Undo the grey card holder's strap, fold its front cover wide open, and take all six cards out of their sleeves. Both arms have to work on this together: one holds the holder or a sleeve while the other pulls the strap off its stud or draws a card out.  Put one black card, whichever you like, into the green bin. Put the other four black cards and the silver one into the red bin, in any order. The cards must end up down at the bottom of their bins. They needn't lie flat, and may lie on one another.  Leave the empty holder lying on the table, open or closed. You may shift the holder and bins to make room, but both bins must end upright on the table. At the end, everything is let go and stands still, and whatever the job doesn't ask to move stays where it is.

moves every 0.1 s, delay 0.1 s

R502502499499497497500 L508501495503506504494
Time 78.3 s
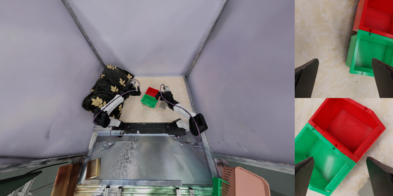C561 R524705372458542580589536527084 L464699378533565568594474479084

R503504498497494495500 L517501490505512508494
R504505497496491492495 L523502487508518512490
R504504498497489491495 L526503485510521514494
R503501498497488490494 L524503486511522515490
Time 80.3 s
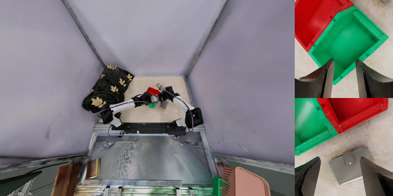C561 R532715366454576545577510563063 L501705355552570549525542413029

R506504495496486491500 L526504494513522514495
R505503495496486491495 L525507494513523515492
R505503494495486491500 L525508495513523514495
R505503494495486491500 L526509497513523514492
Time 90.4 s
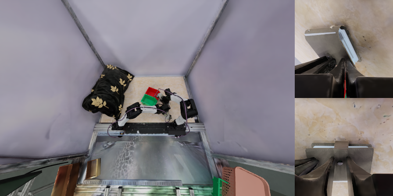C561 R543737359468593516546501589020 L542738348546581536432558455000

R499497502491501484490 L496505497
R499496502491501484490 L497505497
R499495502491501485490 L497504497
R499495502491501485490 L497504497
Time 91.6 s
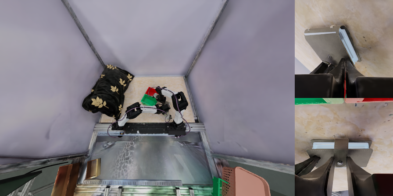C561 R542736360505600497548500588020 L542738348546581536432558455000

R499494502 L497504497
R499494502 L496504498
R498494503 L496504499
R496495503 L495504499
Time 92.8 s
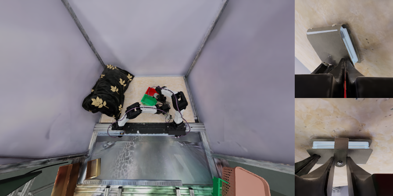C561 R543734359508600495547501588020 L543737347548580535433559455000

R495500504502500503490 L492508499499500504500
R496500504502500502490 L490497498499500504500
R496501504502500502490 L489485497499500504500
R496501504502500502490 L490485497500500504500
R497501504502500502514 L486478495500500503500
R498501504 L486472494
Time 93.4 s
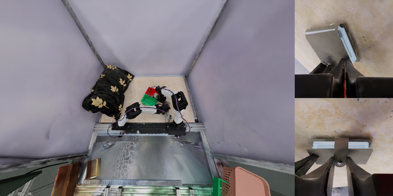C561 R542735359506600494546502589020 L541737346546582533431557455000

R499501504 L486468495
R499501503502501500492 L496457500504499496500
R500501502502502500490 L506449504506499491500
R500502501501502500492 L510447505507499489500
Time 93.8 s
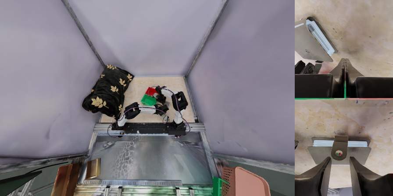C561 R542734360506600495545502589024 L533739343537588529426547452000

L511449505507499489500
R501502499 L511452504507499490500
R501502498 L511454504507499490500
R501502497 L511455504507500490500
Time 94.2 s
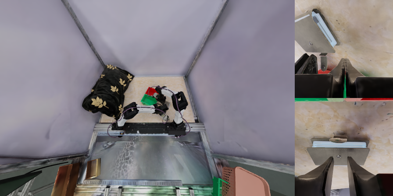C561 R541734360505600496546501589023 L532735342537588528426547451000

R501502497499501499511 L512456506507500490500
R501502497499501499511 L513457507508499489500
R501502497499500499508 L515460507508499489500
R501502498 L515461508508499489500
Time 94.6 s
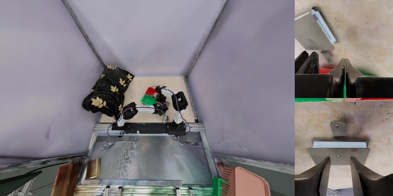C561 R541734360505600496547501588033 L531734341537589528426546451000

R501502498 L516461508508500489500
R502502498 L516460509508500489500
R501502499 L515463508507500490500
R501502500 L514471508506500491500
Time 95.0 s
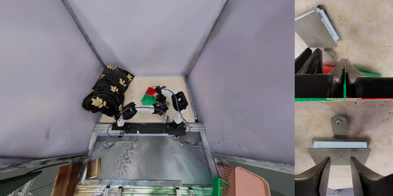C561 R542735360506600495547501588033 L532729341540586530428550452000

L512482507505500494500
L509492505503500497500
L506497503
L503500501
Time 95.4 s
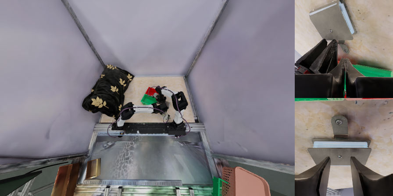C561 R542735360506600495547501588033 L535723343545582534432557454000

L501504500
L499506499
L499506499
L499506499
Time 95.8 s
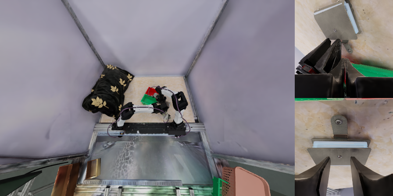C561 R542735360506600496547501588033 L535723343546582534432557454000

L499506499
L499506499
L499506499
L499505499
L499504499
L499502499
hold
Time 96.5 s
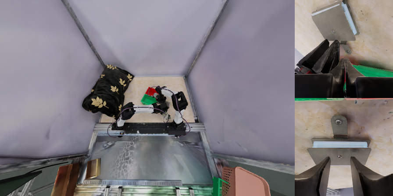C561 R542735360506600495547501588033 L535724343545583534431556454000

hold
hold
hold
hold
hold
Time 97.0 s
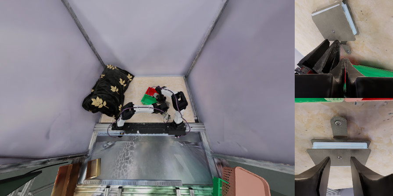C561 R542735360506600496547501588033 L535724343545583534431556454000

hold
R494497504504501507500
R488495507507502514500
R483492510510502520500
R478487512513502524500
R481489511512501520500
R484495509509500514500
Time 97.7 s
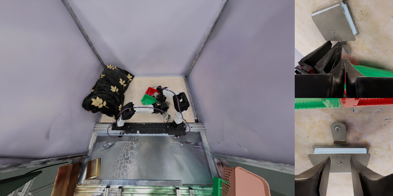C561 R539735362491600504549501587033 L535724343545583534431556454000

R489502505505499509500
R492506502503500506500
R495509500502500505500
R496512500501500504500
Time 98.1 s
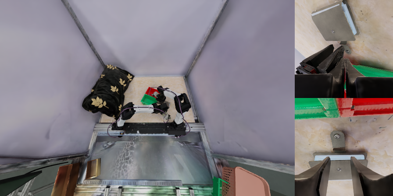C561 R537737363487599507549500587033 L535724343545583534431556454000

R496509500501500504500
R497510500501500504500
R497511499500500503500
R498512498500499503500
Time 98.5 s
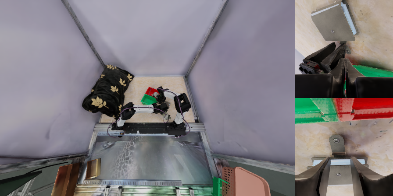C561 R537739363486599508549500587033 L535724343545583534431556454000

R498512498
R498512498500499503500
R498512498500500503500
R497510499500500503500
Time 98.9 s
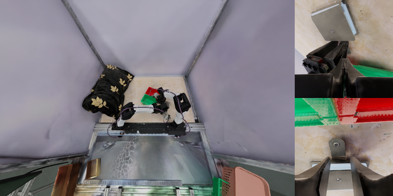C561 R538742363486599508549500587033 L535724343545583534431556454000

R497507499499500503466
R497504499499500503466
R497503499499500503478
R497503498499500503481
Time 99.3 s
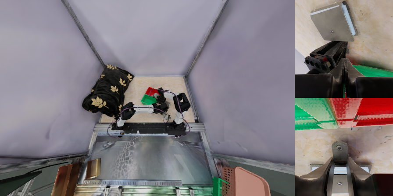C561 R538743363486599509549499587020 L535724343545583534431556454000

R497503498499500503481
R497503498499499503481
R497503498
R497503498
R497503498
R497503498
R497503498
R497503498
R497503498
R497503498
R497503498
R497503498
R497503498
R497503498
R497503498
R497503498
R497503498
R496491499499500502490 L493492499497495495500
R496479499 L485485498493490489500
R493465502500504504490 L480477497490485485500
R490452507501507506490 L483463498490483479500
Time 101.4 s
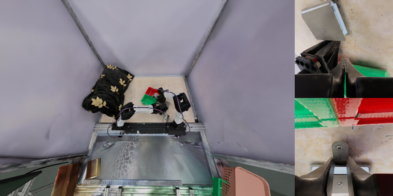C561 R537741363485599507549501587020 L529727341542585532433553448000

R490454508502508506490 L495460501492485478500
R488449509503511507490 L496465503492486479500
R488448508502514508490 L494472504492486481500
R486446508502517508490 L491477503491486482500
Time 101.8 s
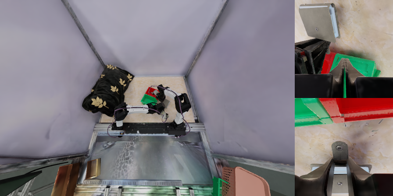C561 R534731367482598510555502583020 L526718339551580533449558437000

R485442510503519510490 L489473503491485481500
R486441509504521511490 L491467503491484479500
R488446507503520510490 L493468503492485480500
R490446506505522511490 L491467503491484479500
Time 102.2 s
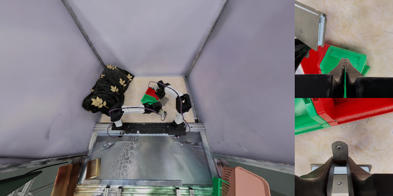C561 R530718371478596516568503573020 L520713338556576534464558427000

R493446506506524512490 L488467502489483478500
R499449503509526513490 L484466502488481476500
R503450503511527514490 L483463502487480475500
R508455503514527514490 L484462501487479474500
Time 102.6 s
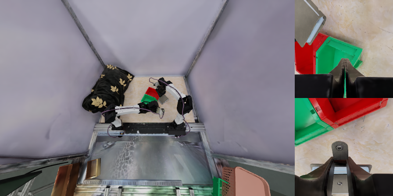C561 R529708373474593525581507558020 L514707337562570536485555418000

R512463502515527514490 L485463501487479474500
R514471502515527513490 L487466503486480475500
R515472505516527513490 L489467505485481476500
R514470508518527513490 L493468508484482477500
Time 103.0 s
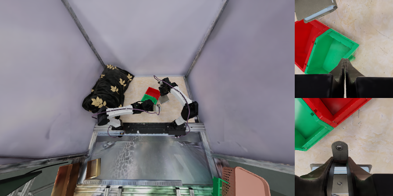C561 R534702371473588540592511538020 L508698336567562540511545411000

R514469510519527514490 L496471508483483477500
R514468510519527514490 L499473509481485478500
R514467511520527514490 L502475510480487479500
R515467511520528513490 L507475513479489479500
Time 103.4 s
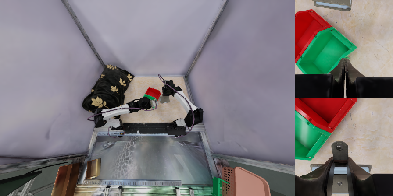C561 R538697370477579556597516518020 L505693339571557541531527409000

R516467511520528513490 L512472514479490478500
R517466511520528514490 L519467516478492477500
R518466511520528514490 L524468518478494477500
R519466511521529514490 L527472520477495478500
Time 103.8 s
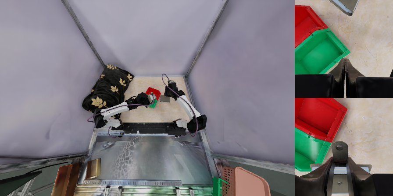C561 R543693370485570570597523498020 L506689343575554538544502410000

R519465510521529514490 L528475520476496479500
R520465510521529514490 L529472521476497478500
R520464510521529514490 L530469521477497477500
R520464509522529514490 L529467522478497476500
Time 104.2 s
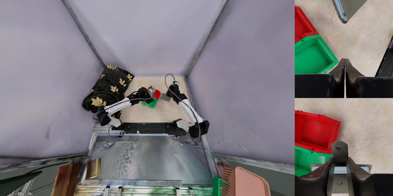C561 R549688371498560580592533477020 L512687349580552530548474416000

R519464507522528514490 L529467521478497476500
R514469507518521511490 L529466522478497477500
R509473507515515508490 L528466523478497477500
R505478508512510506490 L526466522480497478500
